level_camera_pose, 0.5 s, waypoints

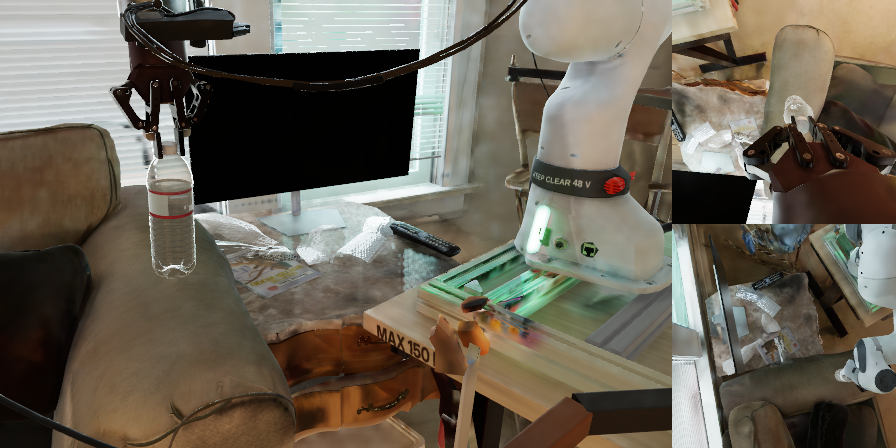R -234 176 753, 0 100 -1, -84 0 -54, 27. Camera 781, 0 36 93, 100 0 0
R441544438500600499416500446027

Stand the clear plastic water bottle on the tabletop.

R475548470500600499416500446000
